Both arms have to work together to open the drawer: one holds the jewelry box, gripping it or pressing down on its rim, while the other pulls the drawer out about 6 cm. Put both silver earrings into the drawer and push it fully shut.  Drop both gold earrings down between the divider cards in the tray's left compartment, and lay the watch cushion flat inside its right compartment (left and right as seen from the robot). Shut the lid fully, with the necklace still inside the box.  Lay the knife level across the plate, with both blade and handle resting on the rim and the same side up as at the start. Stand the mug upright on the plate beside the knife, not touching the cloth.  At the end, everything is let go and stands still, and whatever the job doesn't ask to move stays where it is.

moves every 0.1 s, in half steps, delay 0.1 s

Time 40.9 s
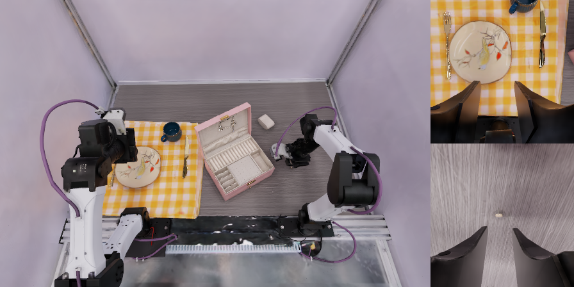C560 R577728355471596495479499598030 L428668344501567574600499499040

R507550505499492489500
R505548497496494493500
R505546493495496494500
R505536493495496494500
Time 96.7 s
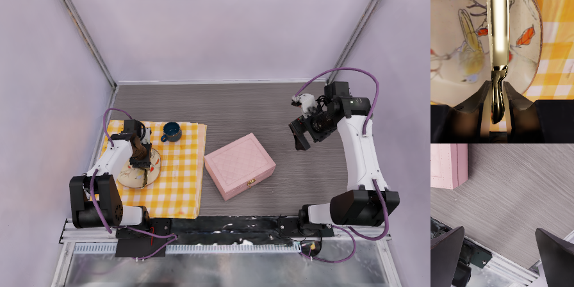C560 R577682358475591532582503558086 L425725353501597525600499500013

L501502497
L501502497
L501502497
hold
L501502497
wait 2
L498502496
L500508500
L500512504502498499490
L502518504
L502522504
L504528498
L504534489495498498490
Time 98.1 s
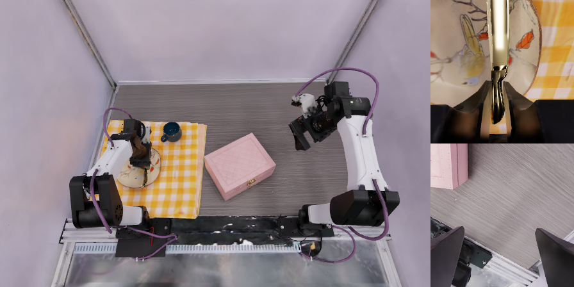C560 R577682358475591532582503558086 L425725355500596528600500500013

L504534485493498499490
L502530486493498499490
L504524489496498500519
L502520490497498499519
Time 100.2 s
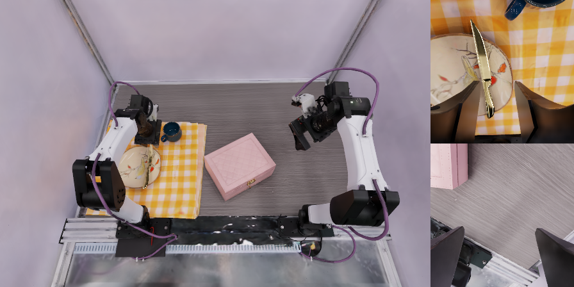C560 R577682358475591532582502558086 L434712377503594535600501490040

L539472661534516506500
L536470651534516506500
L523484611525512506500
L514500573516510506500
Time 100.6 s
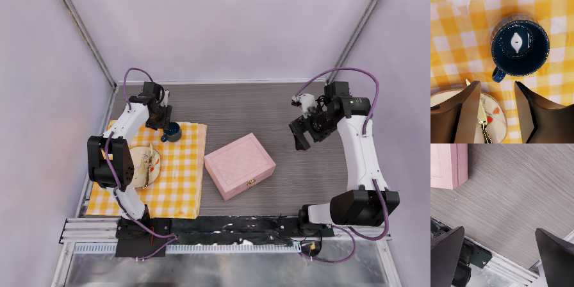C560 R577682358475591532582502558086 L441713398505589544599503484040

L502498541511506504500
L499488530511506504500
L497478526511504504500
L496476524511504504500
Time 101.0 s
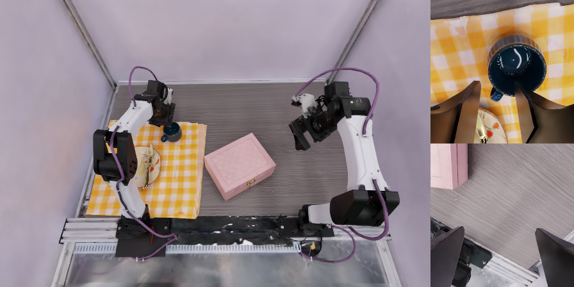C560 R577682358475591532582502558086 L442716400505589545598503483040

L497476521511504504500
L497476521511504504500
L496478520510504502500
L499480516508502503500
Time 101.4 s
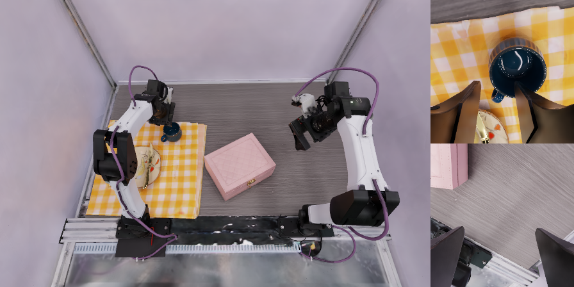C560 R577682358475591532582502558086 L442714402505588547598504482040

L498488510
L497494504
hold
hold
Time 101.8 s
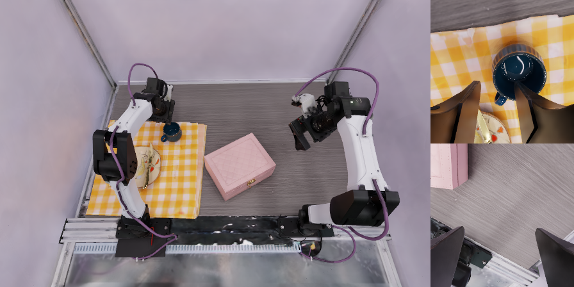C560 R577682358475591532582502558086 L442713403504587549598506481040

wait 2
L488516497496500506493
L477534498494498514493
L477548498492498515494
L481562498491498513500
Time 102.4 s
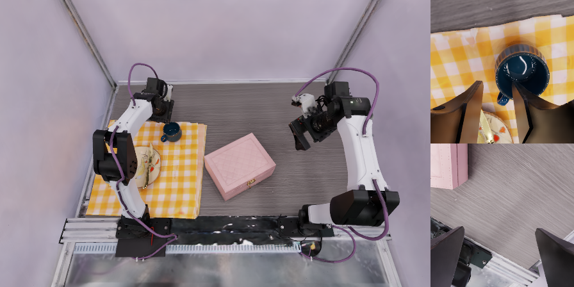C560 R577682358475591532582502558086 L440714404501587549598510482034

L487570495491500509500
L494570492492500506500
L494570483490500503500
L496570478488500503500
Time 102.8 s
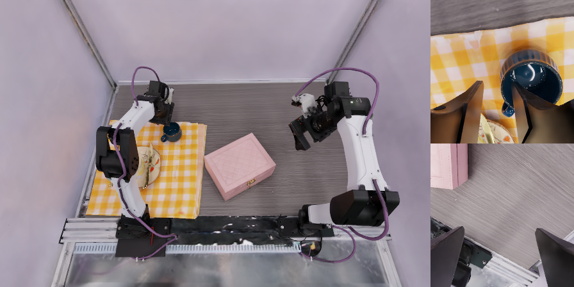C560 R577682358475591532582502558086 L439721404498588548598512482033

L496558478490500503500
L497546479490500503500
L497534484492500502500
L497530486492500502500
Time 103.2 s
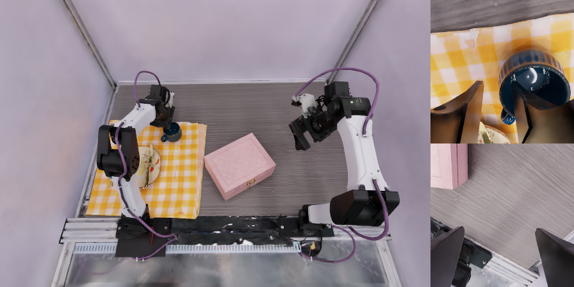C560 R577682358475591532582502558086 L439723404498588547598513482033

L498530483492500502467
L498530483492500502467
L498528483492500502481
L494526483492500502495
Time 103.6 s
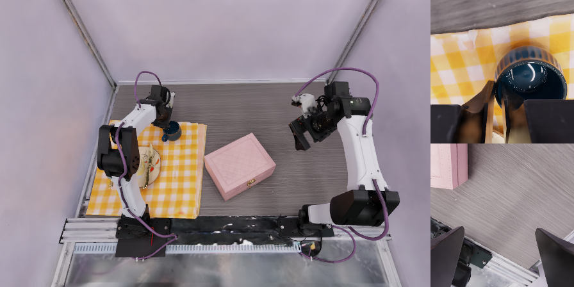C560 R577682358475591532582502558086 L439724404498588547597513481006

L494526483492500502495
L494526483492500502495
L497524484492500502495
L497526484492500502495
L497524484492500502495
L496524482492500502495
L494502470486500503495
L492480457479502503495
L477442449481504503495
L465404442487506502495
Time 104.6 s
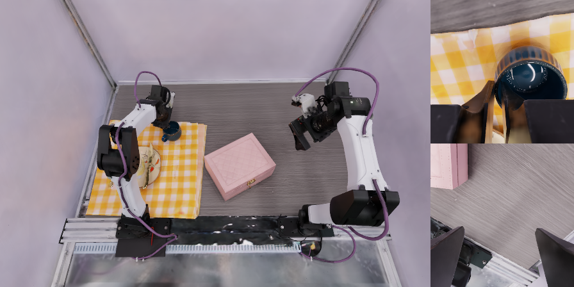C560 R577682358475591532582502558086 L439724402497590544597513480006

L436402424497510499495
L412400412512510497495
L394414392515508495495
L391440377511510495495
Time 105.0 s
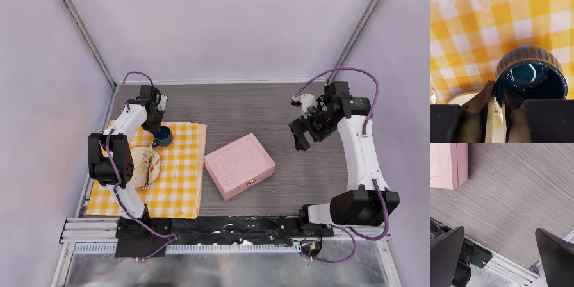C560 R577682358475591532582502558086 L423714385496591541597514479006

L400460382508512494495
L405474384506514495495
L416482401509510496495
L427484420512506497495
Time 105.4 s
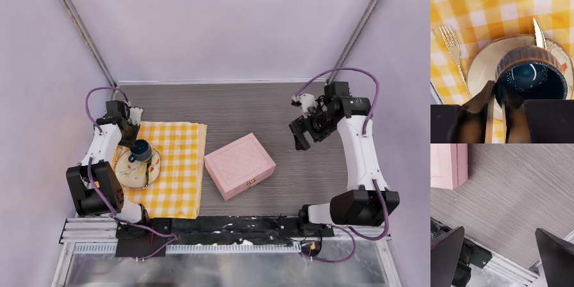C560 R577682358475591532582502558086 L405713367495591541597514481006

L459504449511504495495
L486524467507502492495
L506518490507504492495
L510500506510504493495
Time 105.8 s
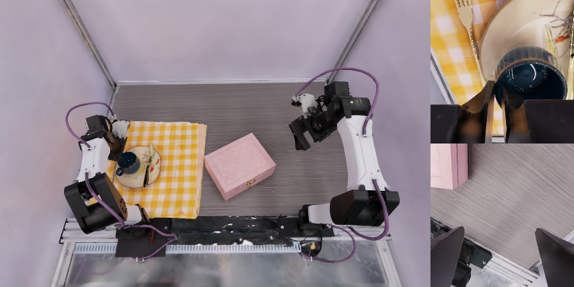C560 R577682358475591532582502558086 L401718358496592538598512481006

L505480520513504496495
L504478522516504497495
L506478517513504496495
L506478517513502496495
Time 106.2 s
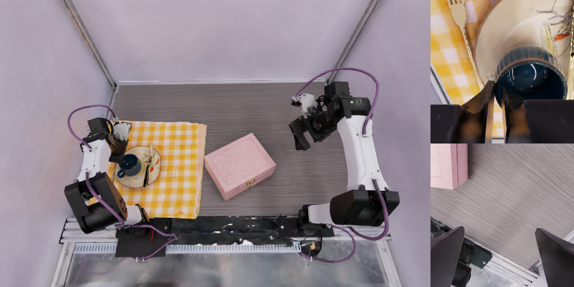C560 R577682358475591532582502558086 L401718359496592540597513481006

L506480513512502497495
L503482510508500498495
L499486507506500499495
L498492505
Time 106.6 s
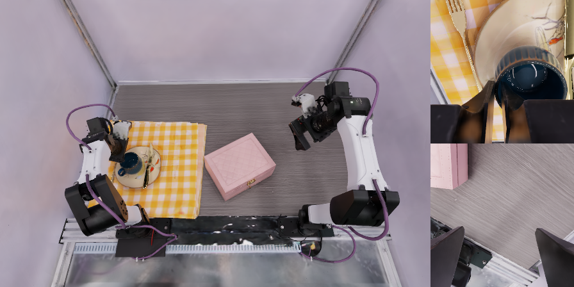C560 R577682358475591532582502558086 L402717360498590543597512480006

L497494504
L497494504
L498494505
L497494504
L497494504
L499496503
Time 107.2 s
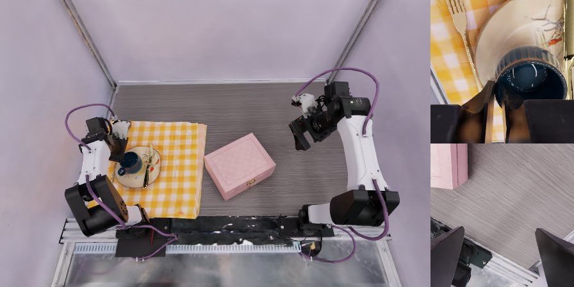C560 R577682358475591532582502558086 L401716361498590544597512480006

hold
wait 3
L491514509503500501495
L482526518506502504495
L483540515505500502495
